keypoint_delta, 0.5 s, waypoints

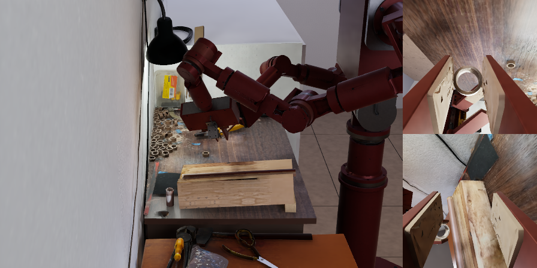R 63 755 1790, -66 46 -60, 31 89 35, 36. L 56 744 1691, 32 81 49, -95 24 22, 19. Camera 890, 0 40 92, 100 0 0

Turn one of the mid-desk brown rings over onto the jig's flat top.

R484500518515561522492526563 L523476511470530428442547419
